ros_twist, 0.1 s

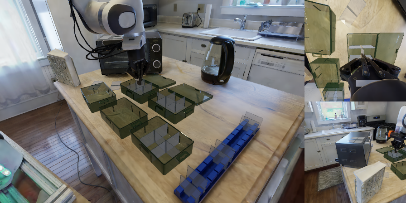R 537 -158 67, 3 -1 -100, 96 -28 4, 2. Camera 9 -560 384, 71 45 -54, 52 -85 -4

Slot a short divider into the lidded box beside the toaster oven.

twist: {linear: {x: 0.000, y: 0.000, z: -0.012}, angular: {x: 0.00, y: 0.00, z: 0.00}}
gripper: {position: 0.000}
